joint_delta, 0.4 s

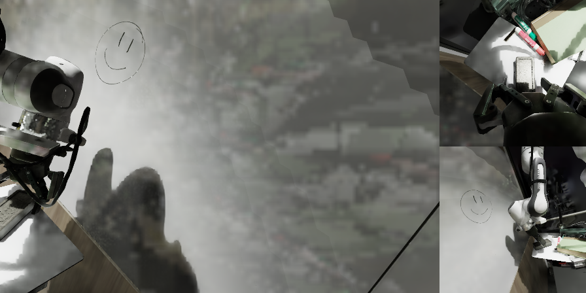R joints 0 11 12 -148 -23 142 -1, 373 53 89, -19 -24 -95, -55 83 -10, 89. Camera 100 -428 509, 92 36 -19, 40 -80 44

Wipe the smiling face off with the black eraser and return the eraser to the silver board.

R503497496495499500512445
